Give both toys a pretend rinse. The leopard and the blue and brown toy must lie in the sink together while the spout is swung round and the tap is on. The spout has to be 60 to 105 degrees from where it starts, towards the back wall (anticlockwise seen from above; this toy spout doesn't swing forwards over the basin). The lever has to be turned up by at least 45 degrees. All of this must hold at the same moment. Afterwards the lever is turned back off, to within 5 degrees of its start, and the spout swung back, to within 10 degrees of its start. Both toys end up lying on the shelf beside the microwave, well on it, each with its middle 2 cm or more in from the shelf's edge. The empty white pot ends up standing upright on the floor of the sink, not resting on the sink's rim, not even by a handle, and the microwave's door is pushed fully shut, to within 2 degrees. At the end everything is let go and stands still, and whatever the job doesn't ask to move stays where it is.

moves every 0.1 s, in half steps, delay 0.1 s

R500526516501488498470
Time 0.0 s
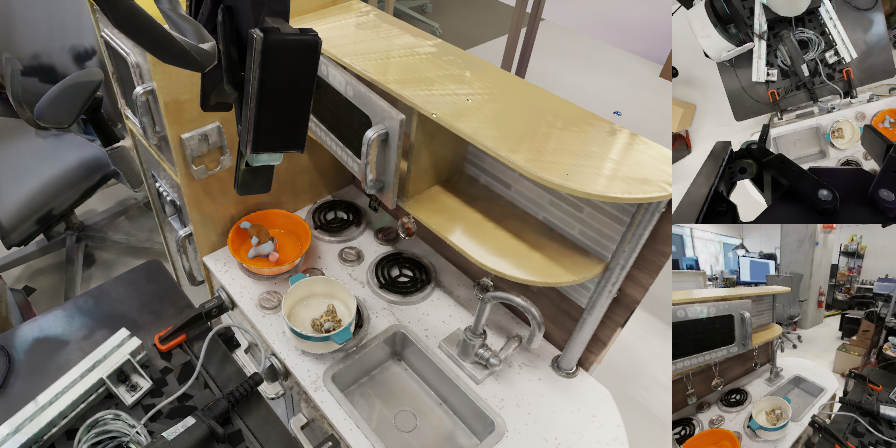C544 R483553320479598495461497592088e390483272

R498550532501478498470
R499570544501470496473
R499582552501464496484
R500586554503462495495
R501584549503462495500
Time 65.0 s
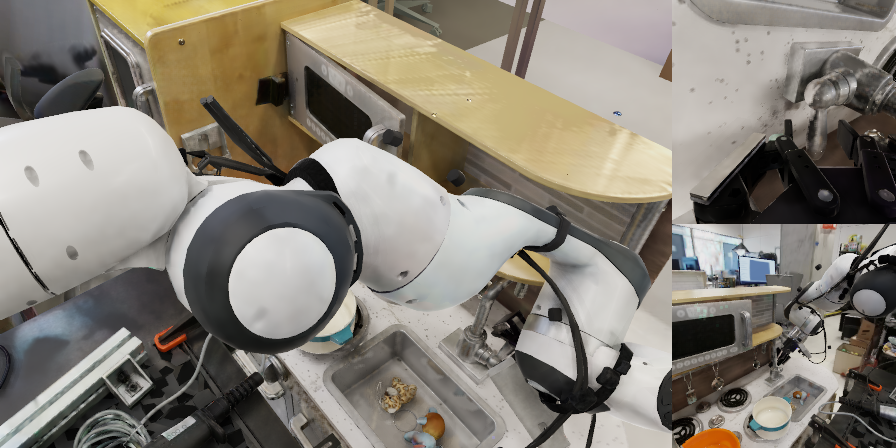C544 R569686375480572566442437551048e481574320

R526424458507490486516
R511434470515478478516
R495448483521468470513e510442489
R487458489524462465500e508448490
R482460494526460464500
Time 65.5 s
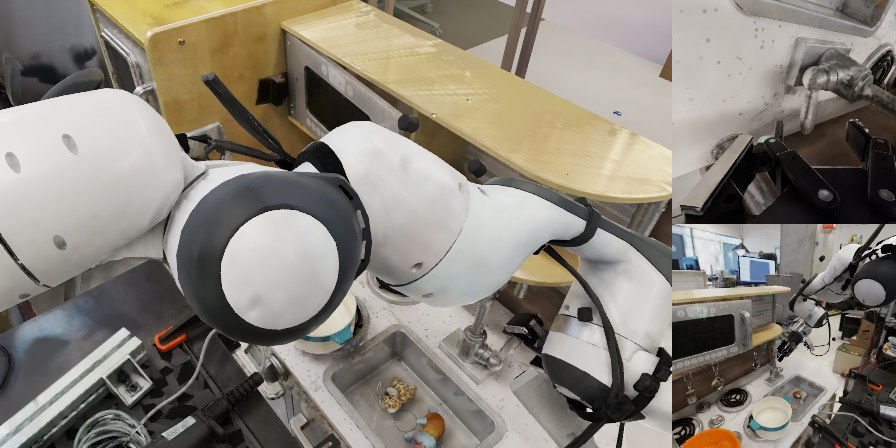C544 R571678369478570568430440540064e483569318

R483458498528460464500
R485456498527460462500
R485454498529460461500
R487454497529460459500
R487454497529460461500
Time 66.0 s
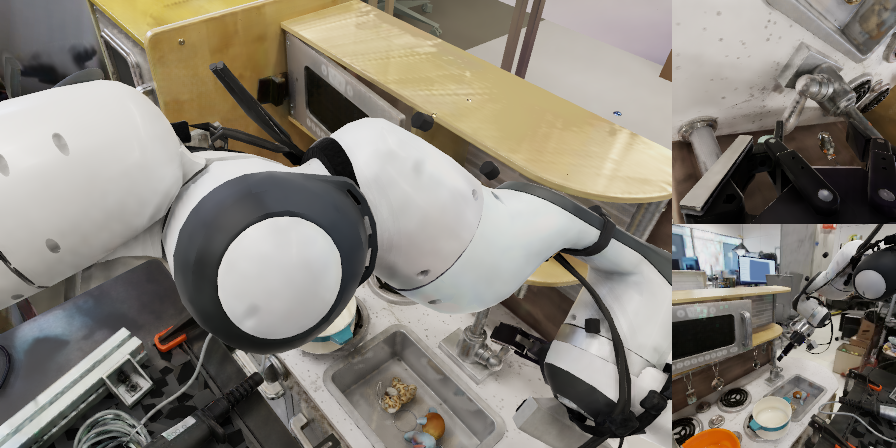C544 R566676369473565571415450515064e484567317

R487454497529460461500
R487454497529460461500
R487454499529460459500
R487454499529460459500
R487456499529460459500
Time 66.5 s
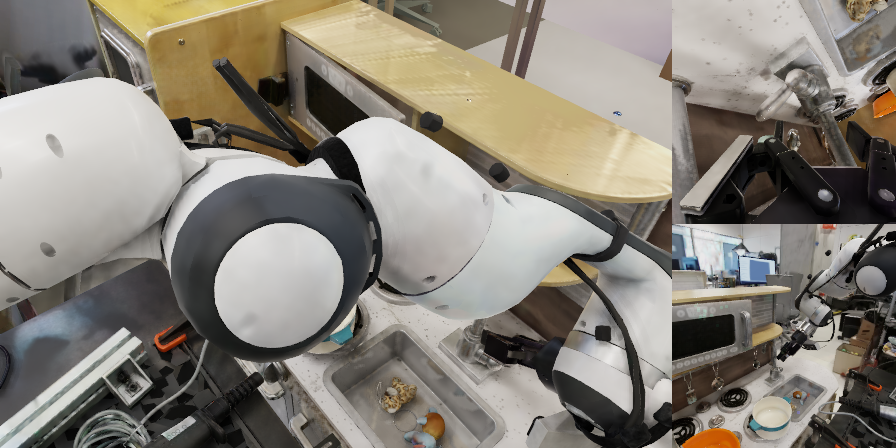C544 R561672368466560572407468482064e484565315

R487456499529460459500
R486460504531460461500
R483462507531460461500
R485478521525470469500
R487488528518480475500
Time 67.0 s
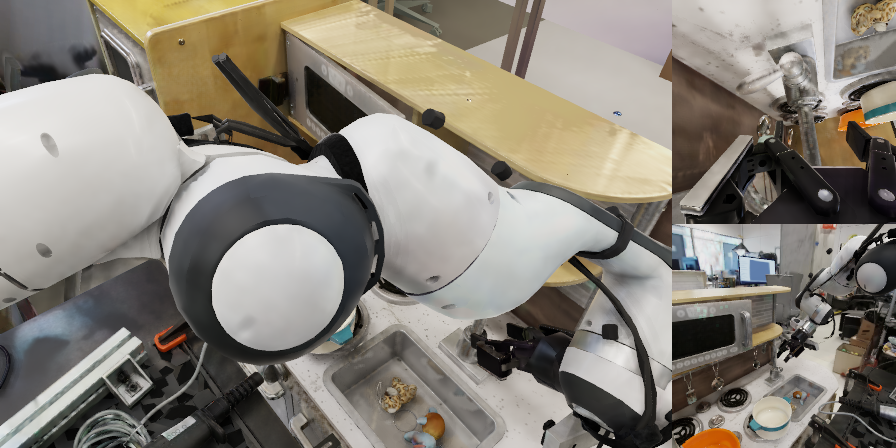C544 R556669368459557571411489457064e485564315

R490496534514488482500
R492500533510492485500
R498500525509496485500
R501502520507498486500
R507504517505500486500
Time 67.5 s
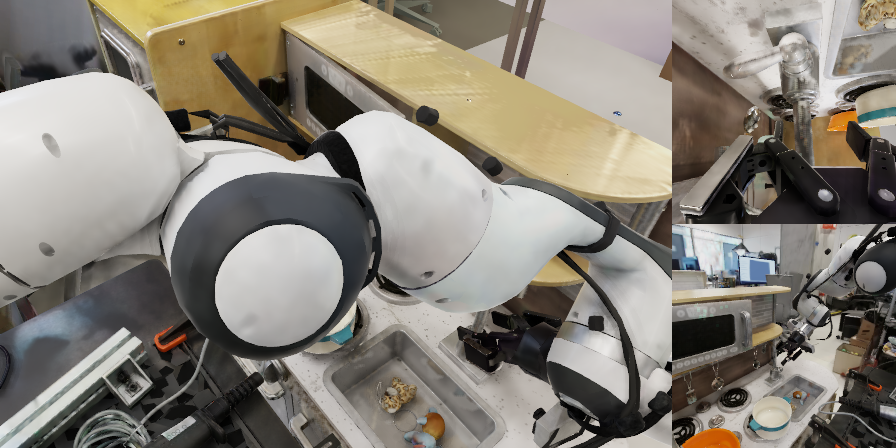C544 R552670373456555571413494451064e484564316

R509506518505502486500
R511506520505502486500
R513506519505502486500
R513506519505502486500
R517504516504502484500
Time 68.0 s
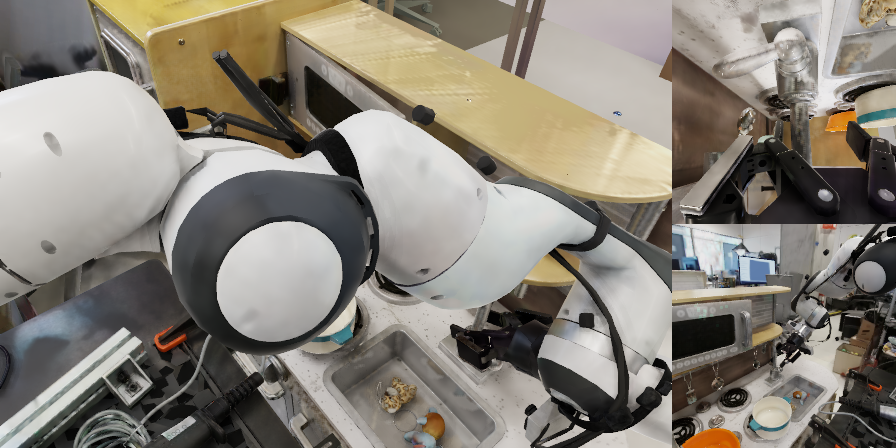C544 R550671375455554571413493451064e484565317

R520502513504502484500
R521500511504504484460
R521500509505504486460
R521500509505504486460
R521498509505504486460
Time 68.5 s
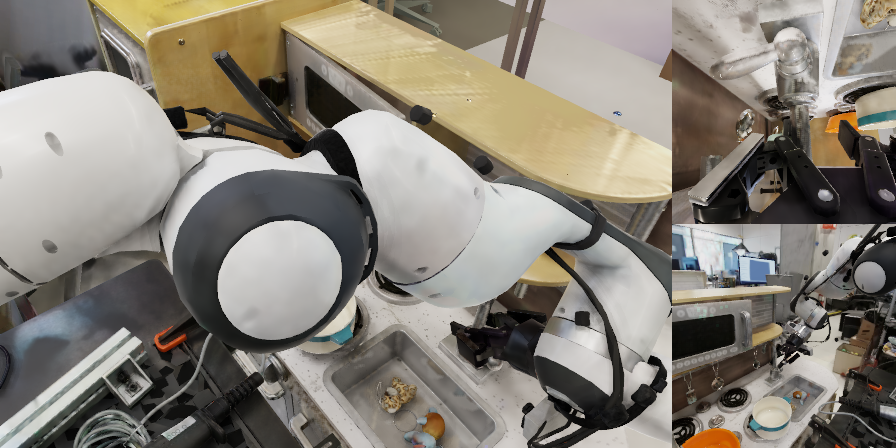C544 R551672376457555572413495451040e484565317

R512498505503502489460
R502496501503500495470
R491496498502498499480
R491496498502498499480
R491496498502498499480
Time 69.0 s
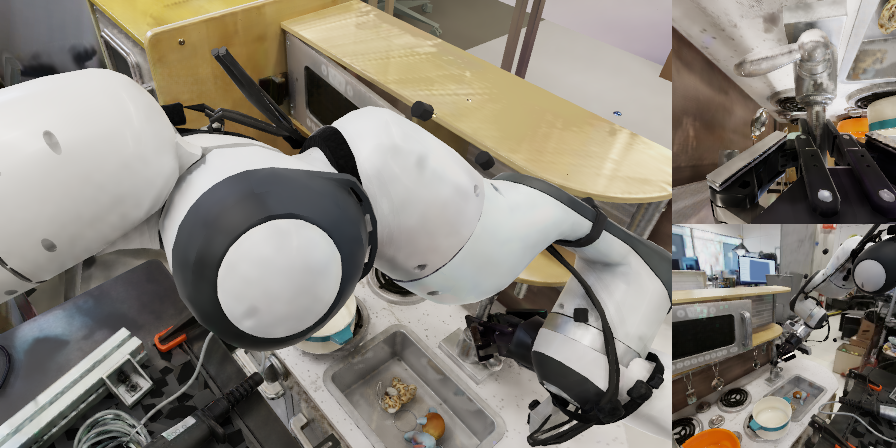C544 R554672377460556573412500452020e483564318

R491496498
R491496498
R491496498
R491496498
R491496498
R491496498
R491496498
R491496498
R491496498
R491496498
R491496498
R491496498
R491496498
R491496498
R491496498
R491496498
R491496498
R498498499501512502490
R502500501501526502490
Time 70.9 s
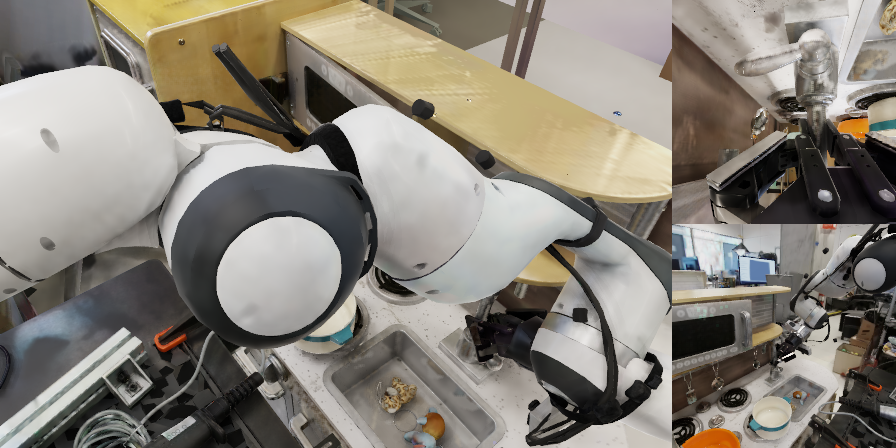C544 R554672377461556573412501453020e483562318

R504500501499542502490
R507500502496552501490
R507500502496558499490
R507500502494562500490
R508500500494562500490
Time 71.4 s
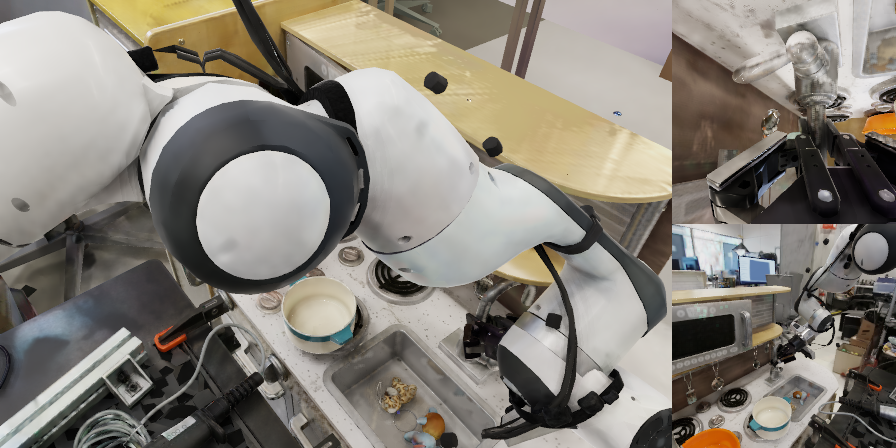C544 R554672377482554582402500478020e481552322

R508500500494562500490
R508500500492562502490
R508500500492562502490
R508500498494562502490
R508500498494560502490
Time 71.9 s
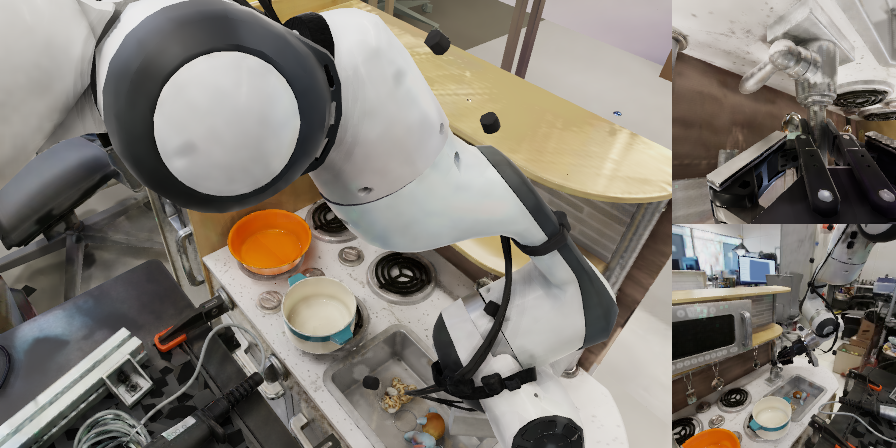C544 R556672377514556582401500516020e476540325

R508500498497560503490
R508500498497558503490
R508500498497556503490e462480543
R508500498497556505490e458486552
R506500498497552505490
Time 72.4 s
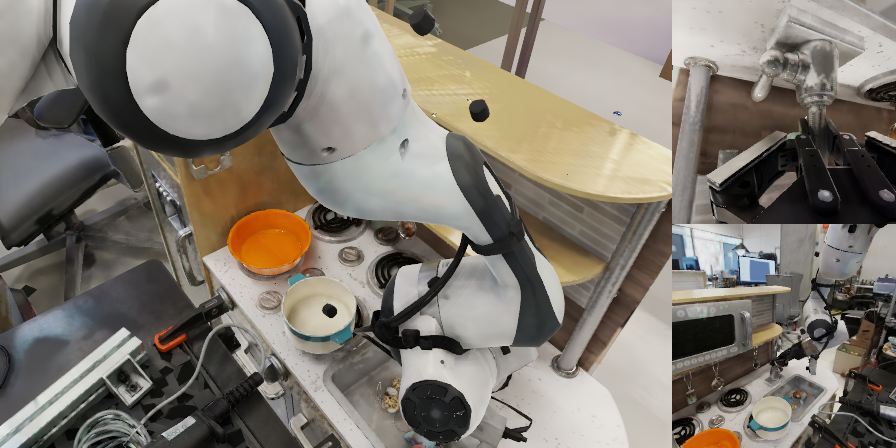C544 R557672377542557571414501551020e472535330

R505500497497546505490
R506500498499534504490
R504500499499526504490e463506547
R504498499501516502530e469508539
R504498499501510502530
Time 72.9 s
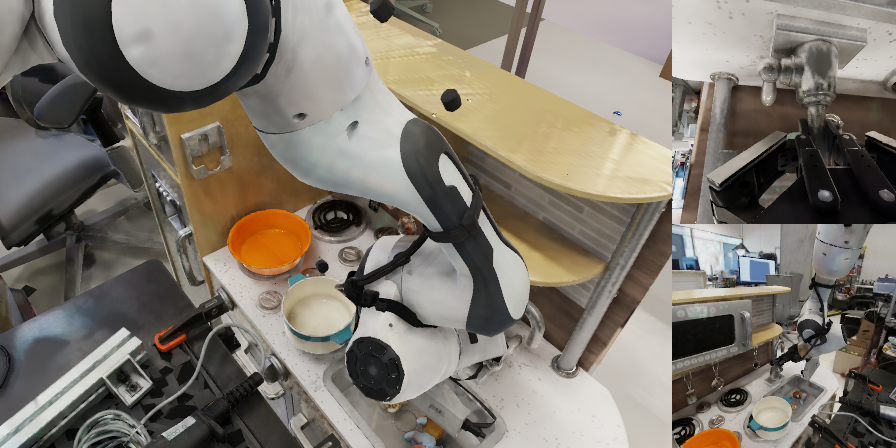C544 R557672376555558560426501567020e466534336

R504498499501508504530
R517494502505508503521
R530486503506510500511
R535486501506508500500
R530488503504506499500
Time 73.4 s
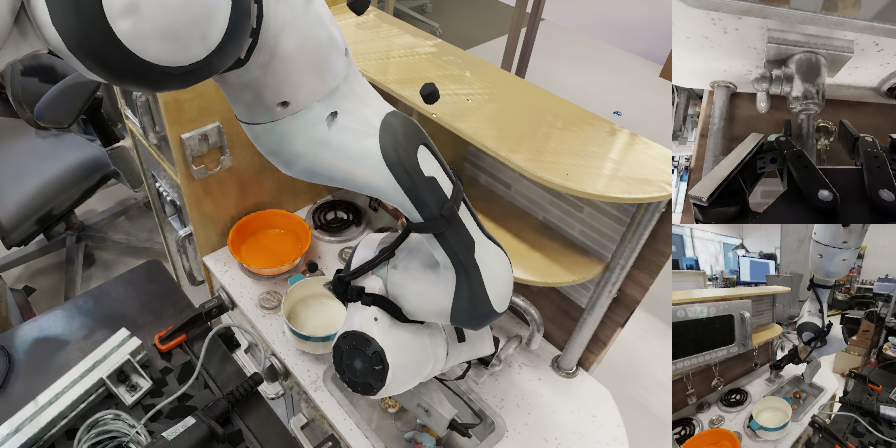C544 R555672376556559558427501569050e464534339

R520494505
R510502506
R501508504
R499510502
R498510501
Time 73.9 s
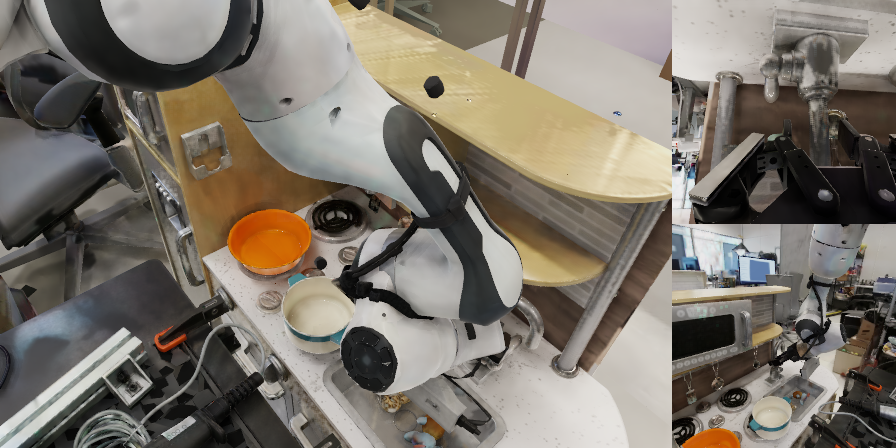C544 R558671376557558558428500570050e464534339

R498506501
hold
hold
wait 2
R476492481490496509500
R454486460479490516500
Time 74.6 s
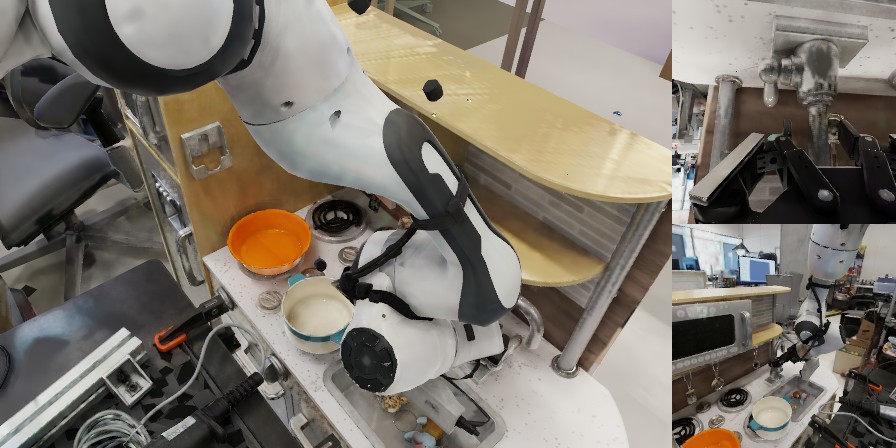C544 R558672376556560557428501570050e463534340

R456482466483490515500
R441480466480488518510e471450501
R426484462476488521510e468448502
R408504464472484526508
R399520471470484529500
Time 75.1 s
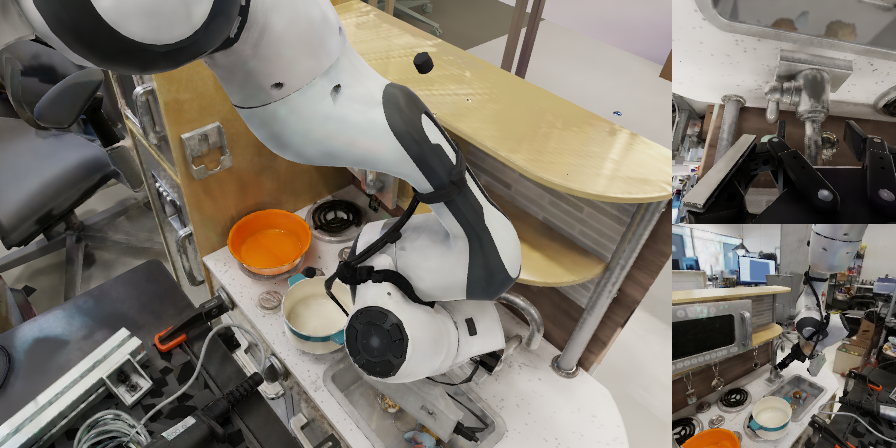C544 R551673370547572551425503566060e462531340

R401528477472484528500
R409530483476486525500
R422526485479488522500
R444514490486492516500
R454510491489492513500
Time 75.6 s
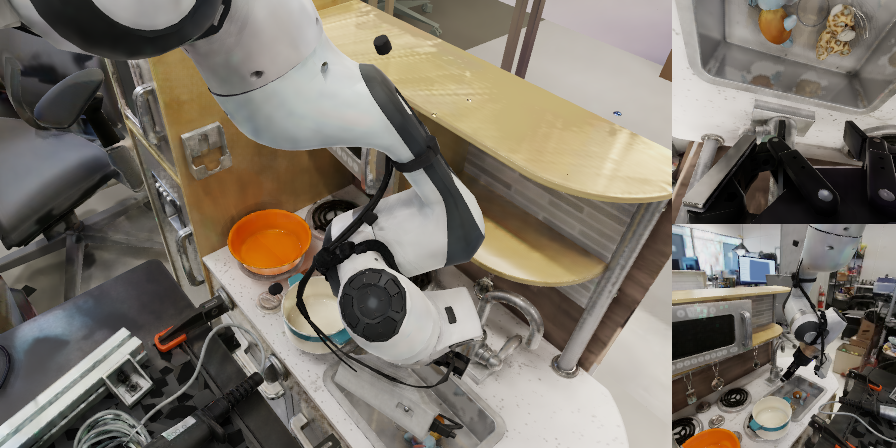C544 R536680366531587539419502559060e459530342

R459510492490492511500
R458510490490492511500
R459512492492494510500
R461512494492494510500
R463510493492494510500
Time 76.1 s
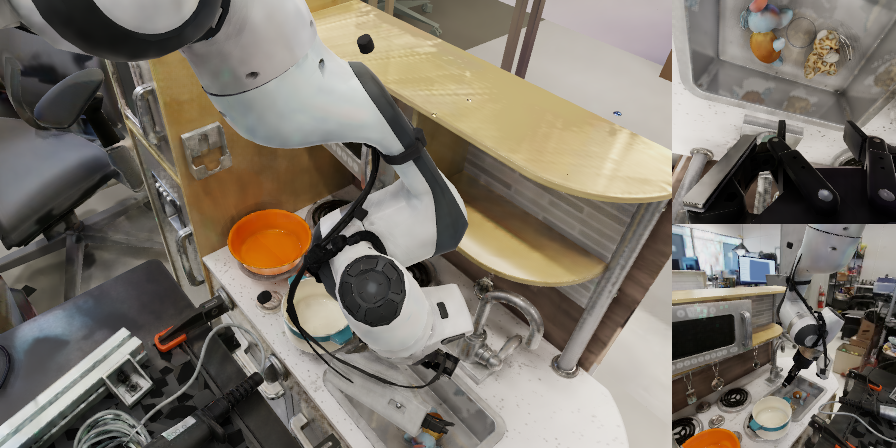C544 R532682365527590535418502557060e458530342

R465512493492494510500
R467512492494496510500
R471510493496496509500
R476508494498496507500
R480504495498496507500
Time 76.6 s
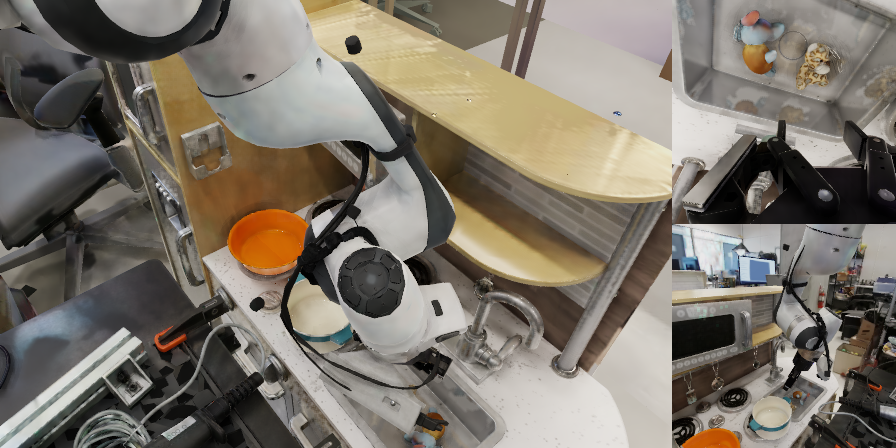C544 R529683365523592532417502556060e458530343

R482504494499498504500
R482502496
R482502496
R484502496
R491498496
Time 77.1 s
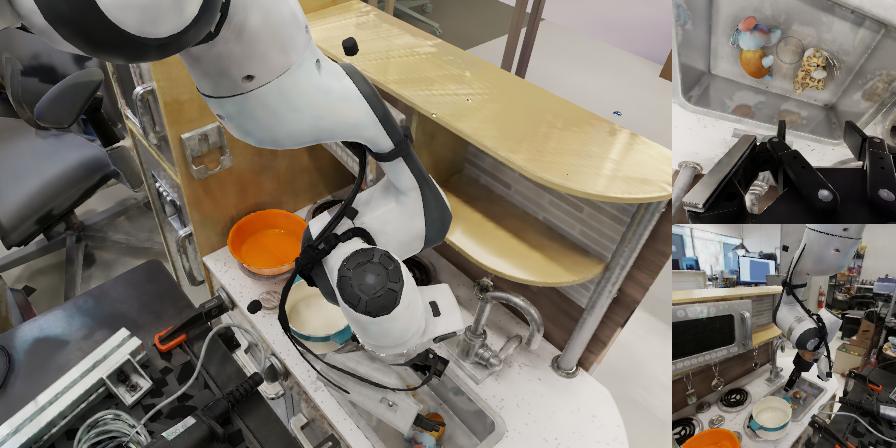C544 R527684364522593531416501555060e458530343

R496496499
R500494500
R502494501
R501492502
R501494502
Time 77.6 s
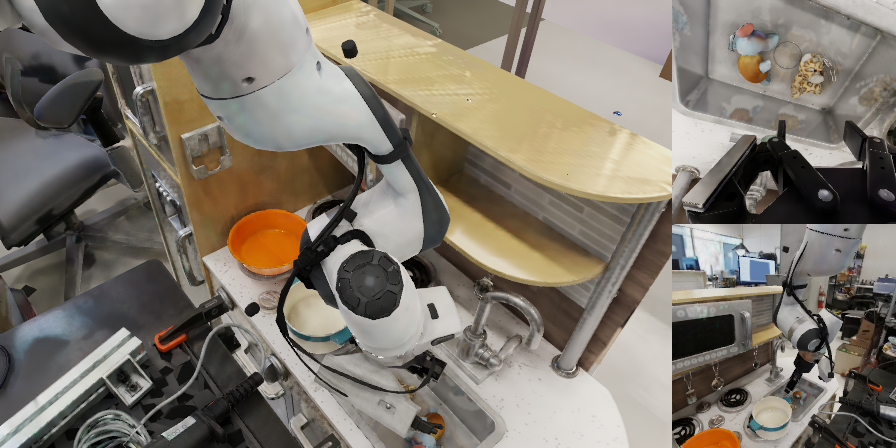C544 R527684364521593531416500555060e458530343

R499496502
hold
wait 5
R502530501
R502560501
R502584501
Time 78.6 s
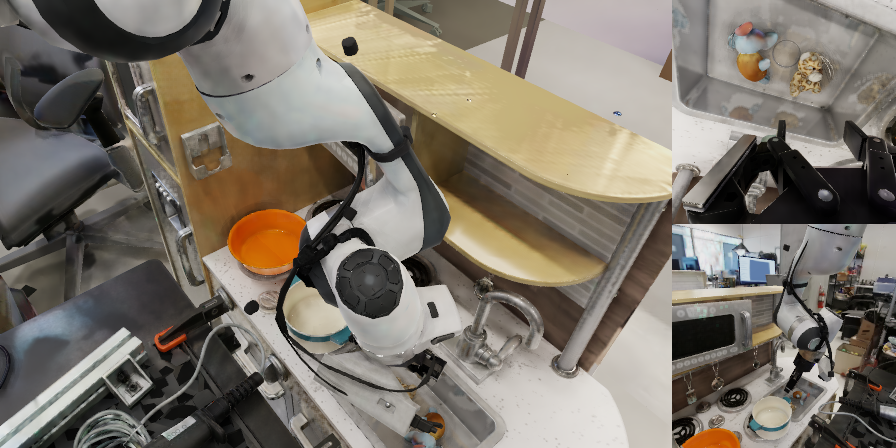C544 R526685364521593531417500555060e458532343

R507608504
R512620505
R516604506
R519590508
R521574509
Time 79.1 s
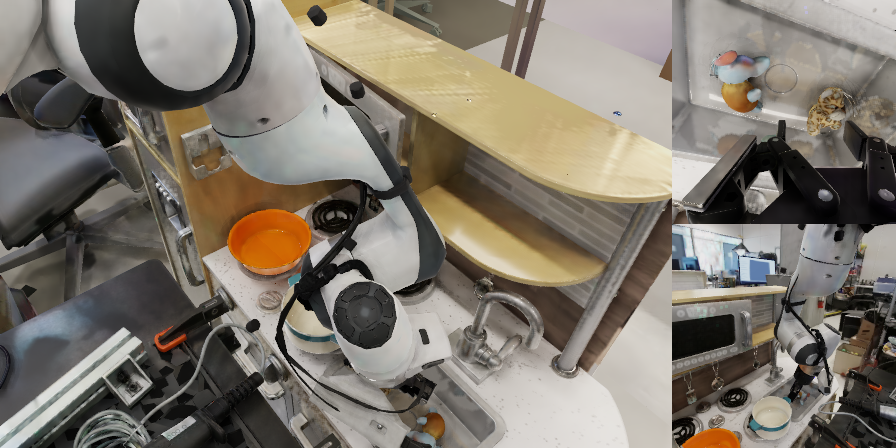C544 R524700363519593531417499556060e460542345

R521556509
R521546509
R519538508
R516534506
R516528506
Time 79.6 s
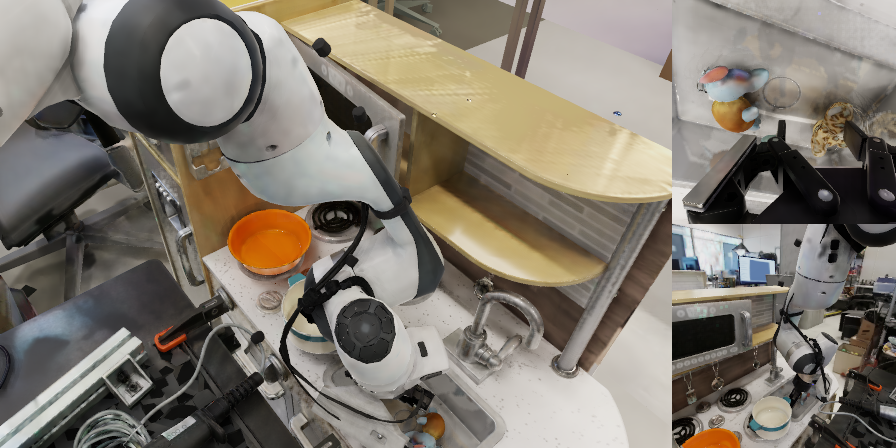C544 R525706364519593530417499556060e461548347

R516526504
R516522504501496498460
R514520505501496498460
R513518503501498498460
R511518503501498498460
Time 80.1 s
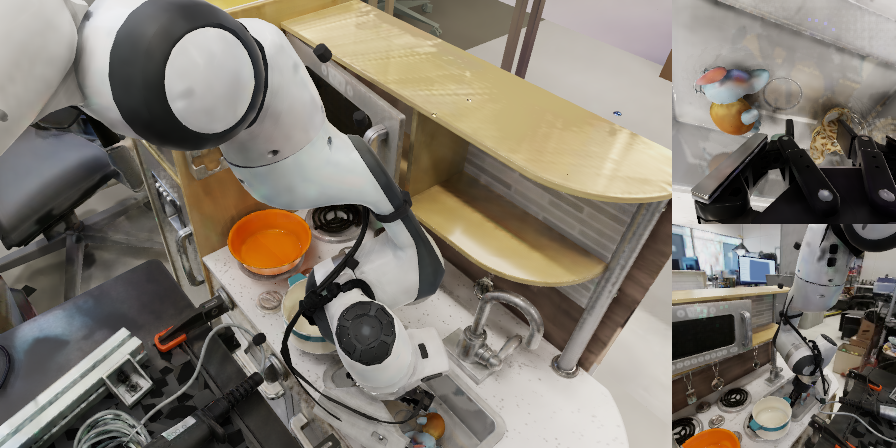C544 R526707364520593531417499556036e462550347

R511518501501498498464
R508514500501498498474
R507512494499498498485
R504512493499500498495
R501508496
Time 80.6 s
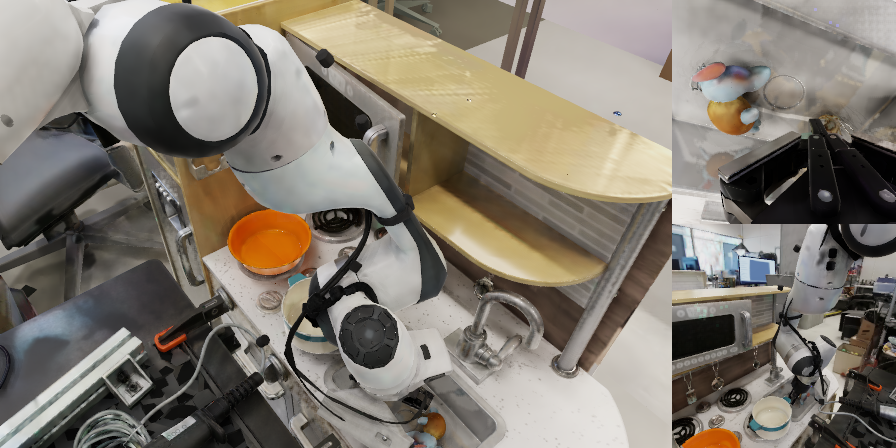C544 R527709364520593531416500554000e462552347

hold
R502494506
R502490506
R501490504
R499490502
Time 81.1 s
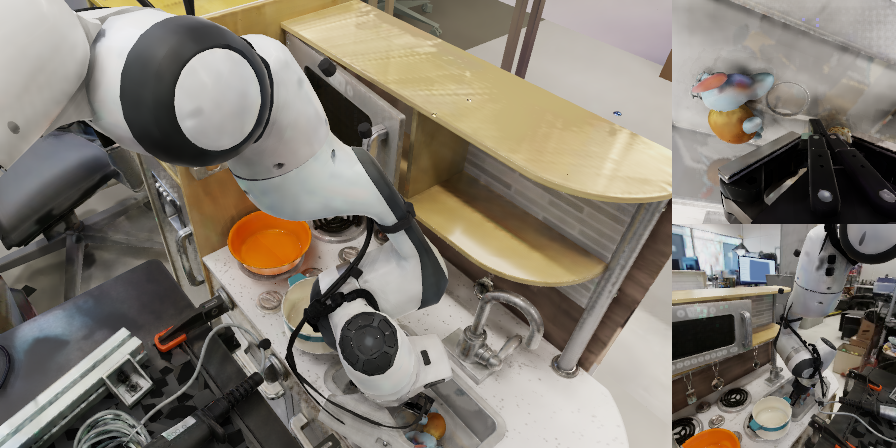C544 R527710364521593532416500555000e462553347

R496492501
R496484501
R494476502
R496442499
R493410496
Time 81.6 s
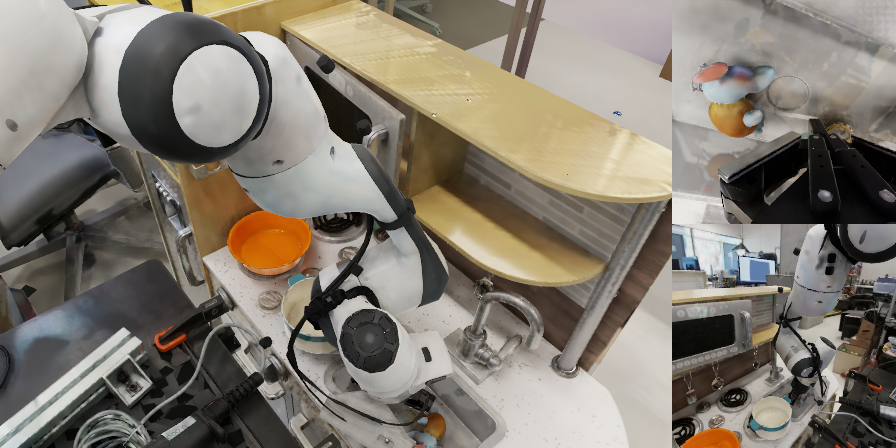C544 R528708365521592532416500554000e462550346

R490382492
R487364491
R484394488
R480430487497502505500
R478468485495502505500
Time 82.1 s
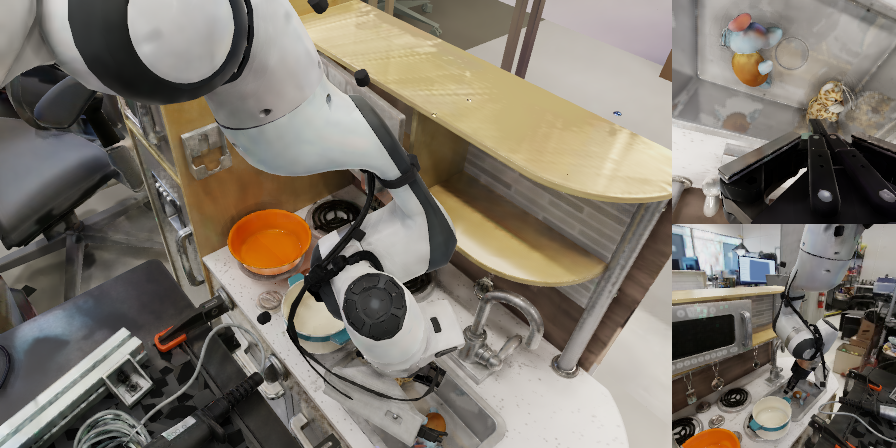C544 R530690366523591534416501554000e460538345

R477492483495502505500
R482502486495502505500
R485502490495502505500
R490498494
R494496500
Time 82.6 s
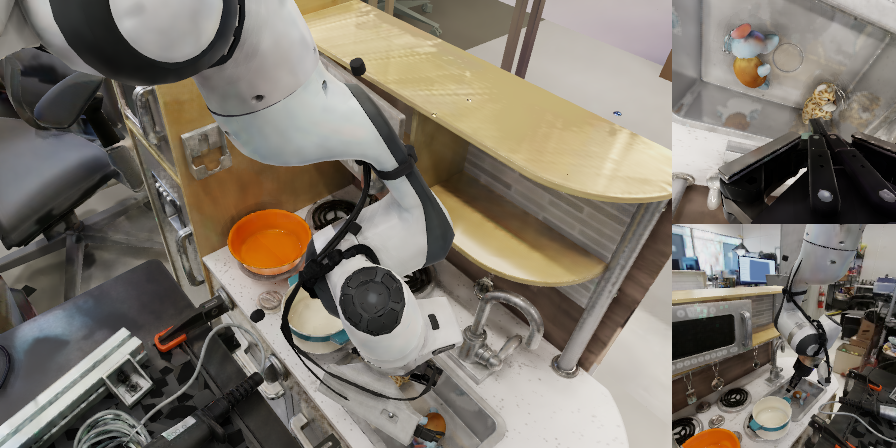C544 R527690364520592532416500554000e459534344

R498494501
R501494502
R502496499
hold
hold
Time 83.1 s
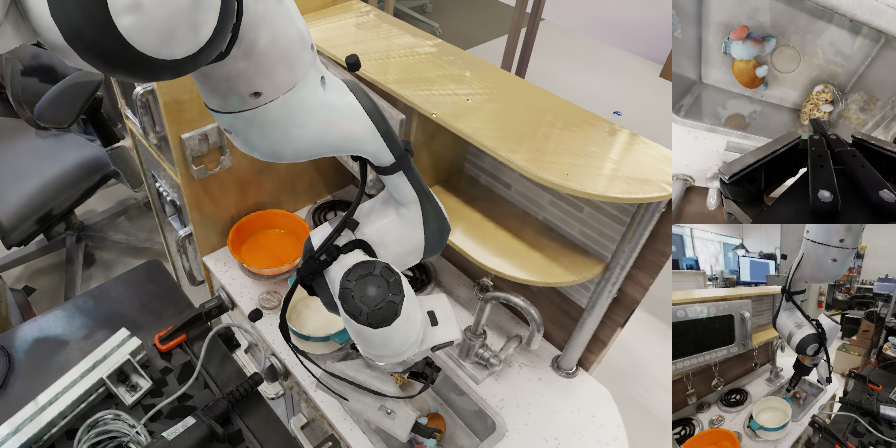C544 R527689364520593531416500555000e459534344

hold
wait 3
R502502499500500500540
R502502499500500500540
R500502500500500500540
R501502502500500500540
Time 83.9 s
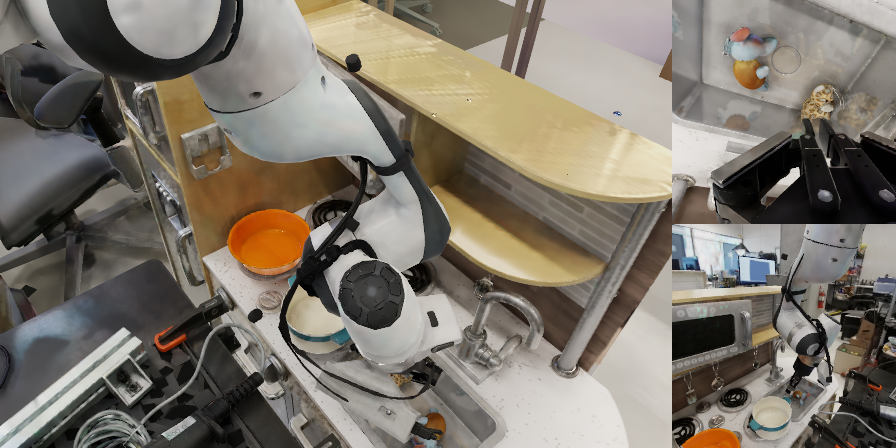C544 R527689364520593531416500555023e459534344

R501502502500500500534
R501500502500500500524
R502500501500500500515
R502500501500500500505
hold
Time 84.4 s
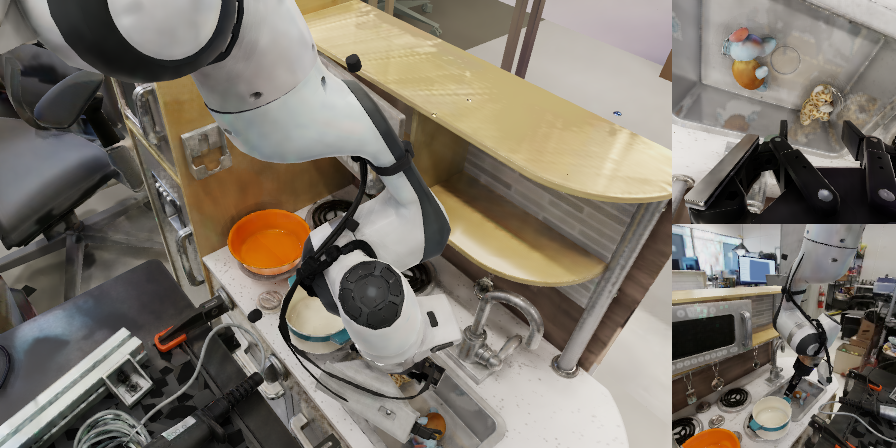C544 R527689364520593531416500554057e459534343

hold
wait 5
R502518524511488501500
R503534551522476505500
R504534548522476505500
R507560535518478504500
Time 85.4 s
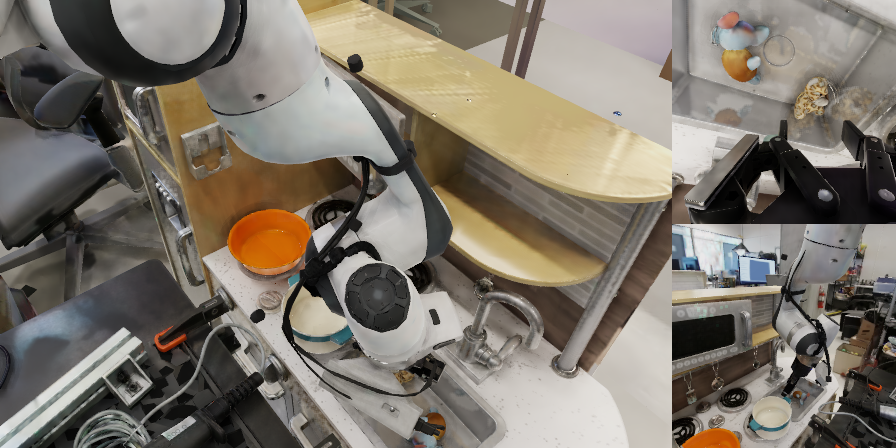C544 R527690369516591538413495550057e461536343

R507584525513482501500
R502592522513484501500
R501590518508488500500
R503580512506492498500
R505560511505494497500
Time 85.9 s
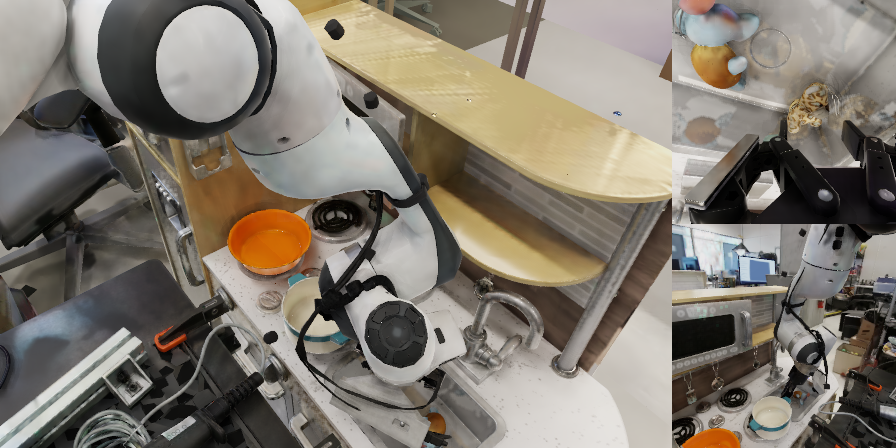C544 R527702372512590543411490544057e465545343

R507546511505494497500
R507534511505494497500
R506526509505496497500
R504522509505496497500
R504518507505496497500
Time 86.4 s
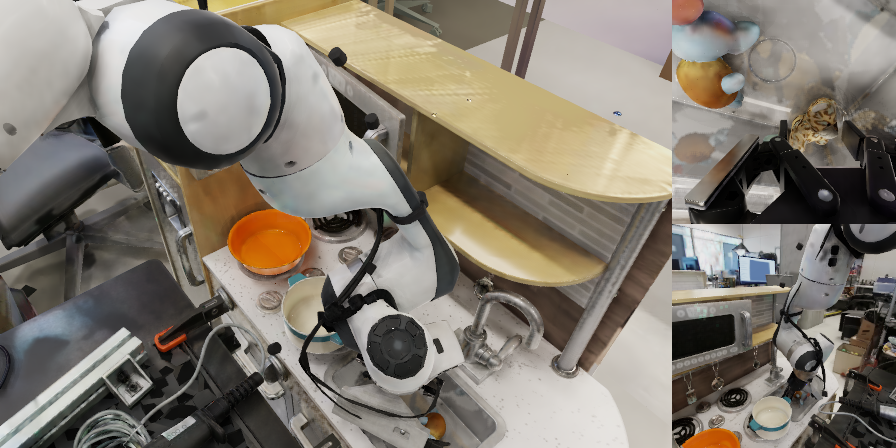C544 R527707372512590543410491544057e465550343

R502516506505496497460
R502514506505496497460
R501512504505496497460
R501512504505496497460
R501512504505496497467
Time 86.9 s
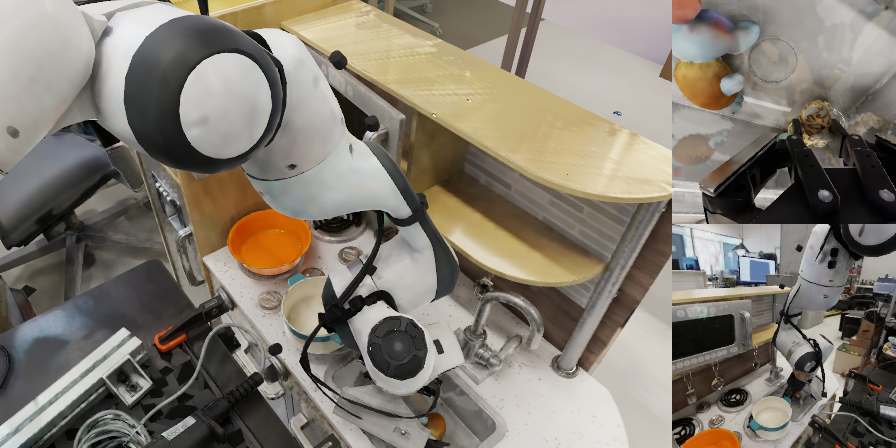C544 R527707373512589543410491543023e466551343

R501512502505496497477
R502508501503496497477
R502504499502498499477
hold
hold
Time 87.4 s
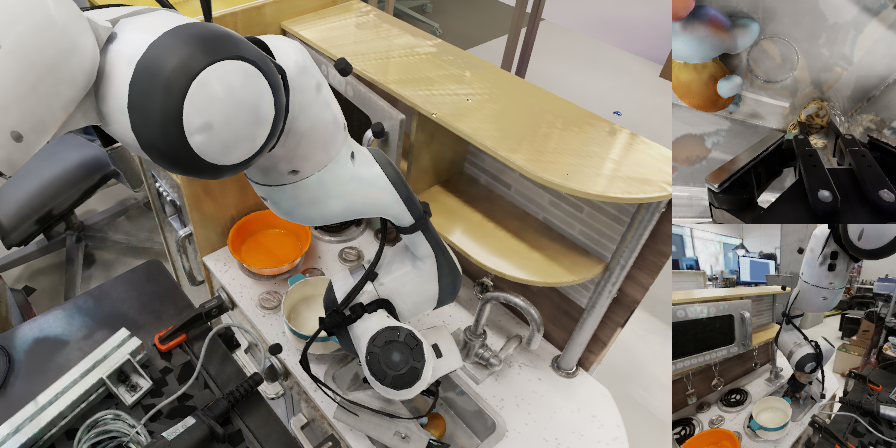C544 R527708373512588546410491542023e466552343

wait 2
R499496498
R499488498
R499452498
R498416499
R496380499
R492352500
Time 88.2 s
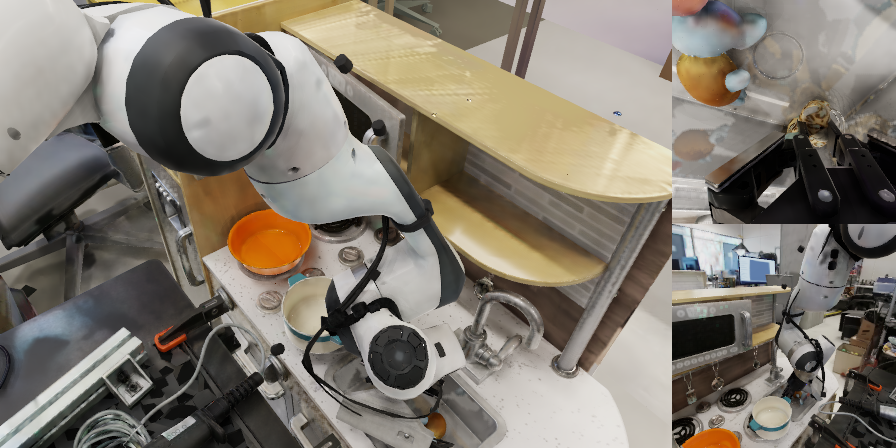C544 R529704373513588546409492541023e465549343

R488372501
R484404500
R481438499
R481462497
R480474495497502505490
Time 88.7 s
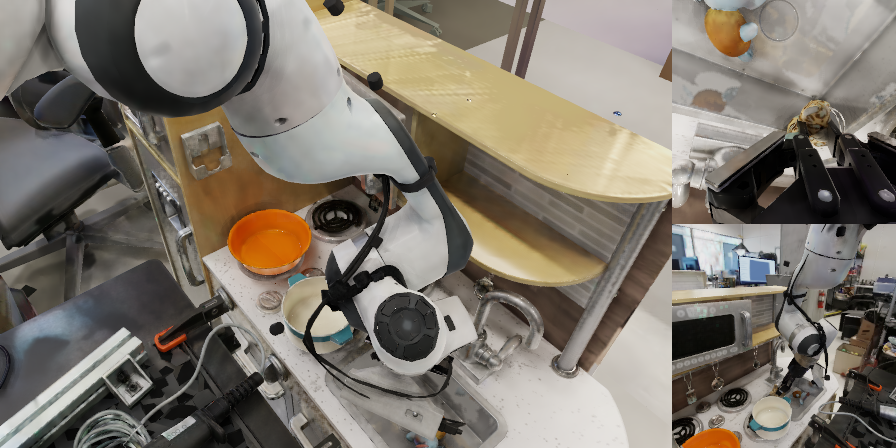C544 R530691374513587547409492541023e463538341

R480478495495502505490
R484478496
R489480499
R495486497
R499494496
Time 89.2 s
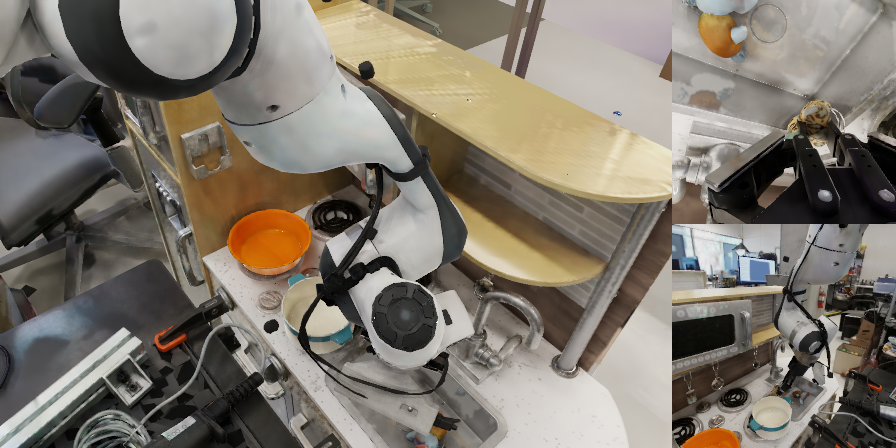C544 R527688374511588546410490542023e462535341

R503502495
R503506497
R504506499
R504506501
R504506501
R504506501
R504506501
R504506501
R504506501
R507458504510502491490
R510410508521506484490
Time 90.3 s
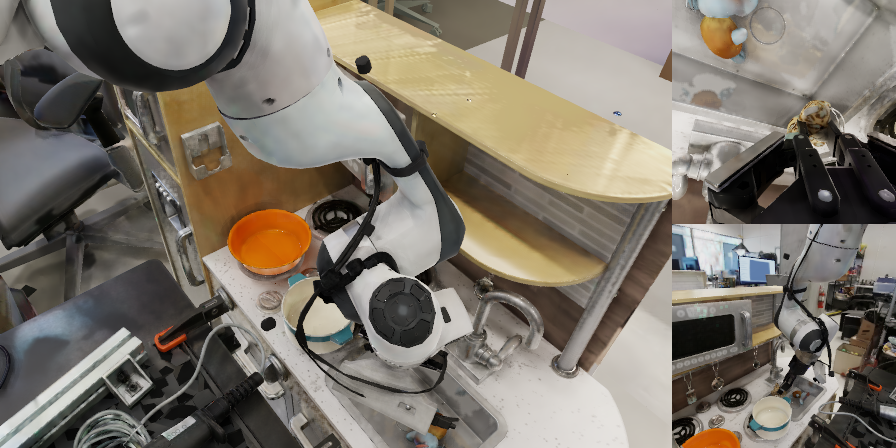C544 R527688373512588545410491542023e461532340

R511364510531508477490
R504326509538506473490
R495354505532502479490
R489346505534502479490
R485342506535504476490
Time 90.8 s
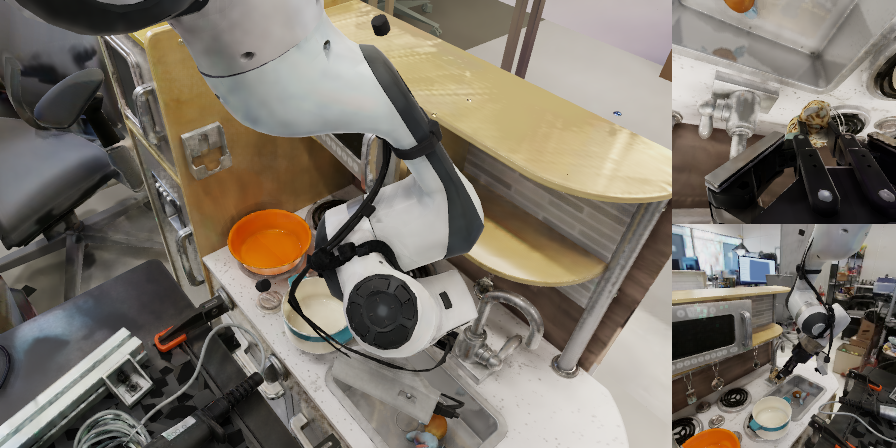C544 R531668374525579556411495546023e458519335

R486330508538506473490
R487316505540506471490
R486356504531504477490
R488352503531504477490e437414442
R492346508535504474490e433420441
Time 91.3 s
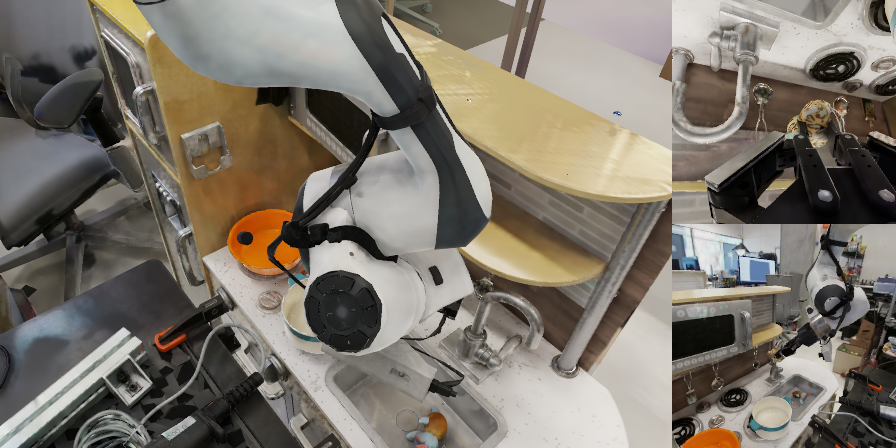C544 R532644376536564568413497549023e450504326

R511352534534506472490
R526360559533506475490
R536400575524504479490
R545438583515500486490
R551470582509500487490
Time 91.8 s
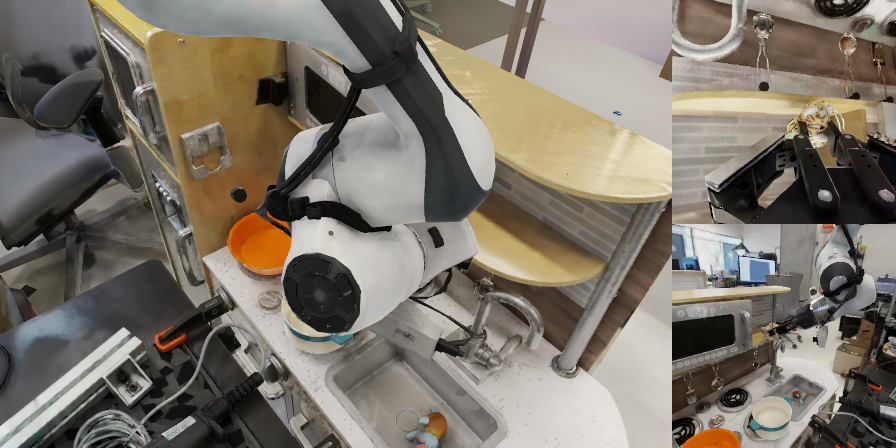C544 R537624384544548576414498551022e445498323

R551492577504500493490e504538555
R549508570e508544560
R545514561
R540512551
R537508540
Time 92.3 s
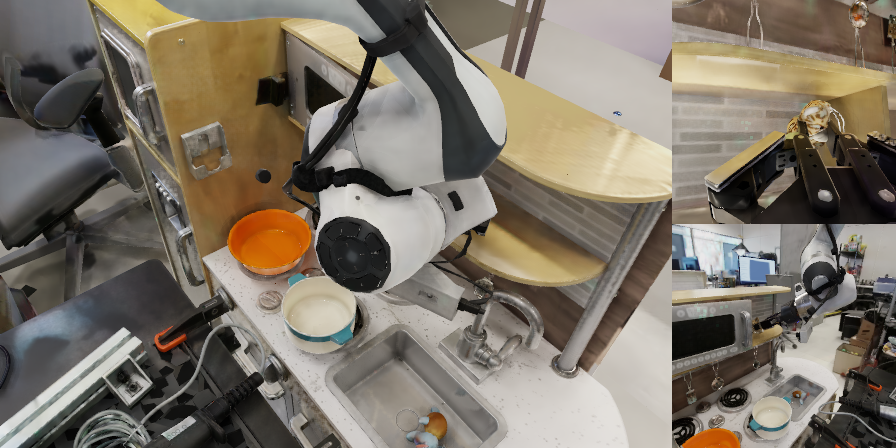C544 R543623396544546577413499550022e445502328

R535504530
R529500523501504498490
R524504519e495520528
R519508516e495522528
R514512515
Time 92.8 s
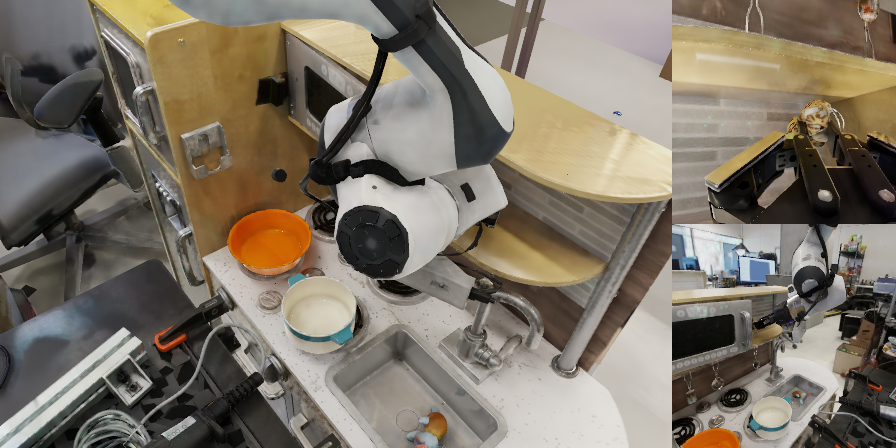C544 R547625399544547577413499550022e446506332

R513514517
R512510515
R513504511503504497540
R511496510503504495540
R511492510503502495539
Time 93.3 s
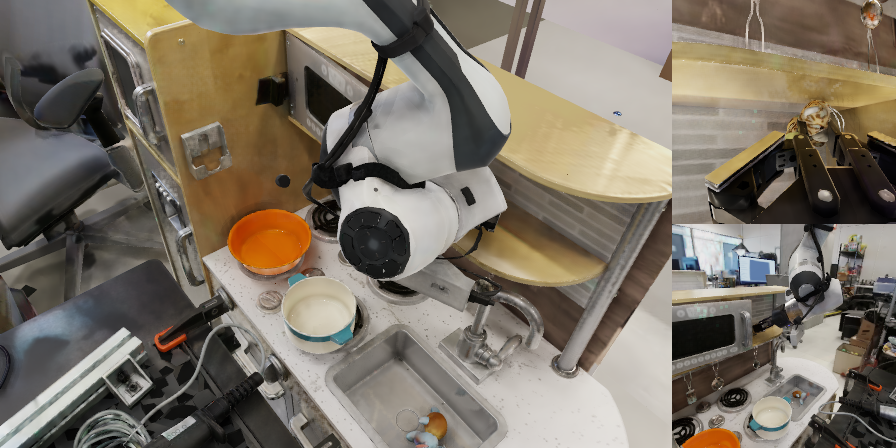C544 R547628401544547576414499551032e446508335

R508492508503502495529
R508492508503502495520
R506494507503502497510
R503498505
R501498502
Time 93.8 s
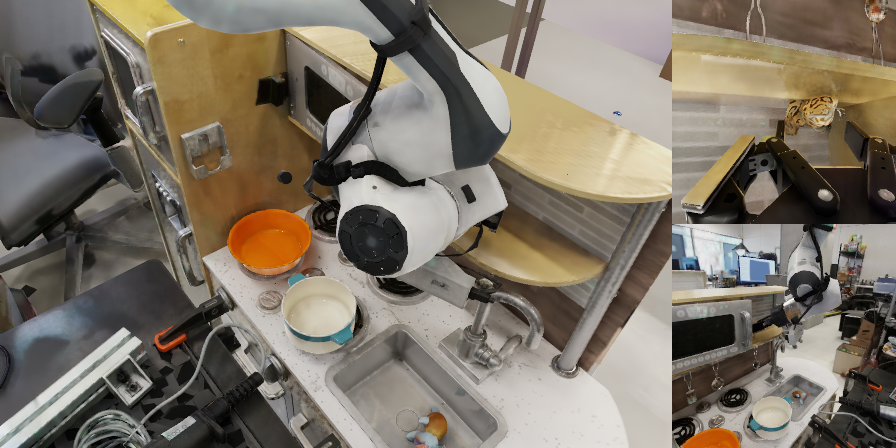C544 R548627402546546576415499552062e446509336

hold
hold
hold
hold
hold
